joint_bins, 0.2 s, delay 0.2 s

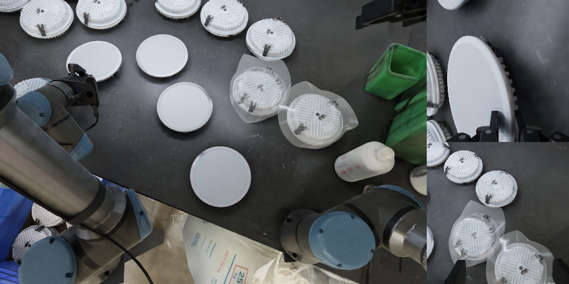R joints -72 -54 -110 -78 84 15, 377 -351 437, 50 3 -87, 4 -100 -2, 87. L joints -59 -118 -142 31 66 116, 555 353 46, 72 -6 -69, -69 6 -72, 19. Camera 60 -9 757, 32 -6 -95, -8 -100 4

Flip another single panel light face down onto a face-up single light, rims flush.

128 128 128 128 128 128 255 124 138 137 117 128 122 1
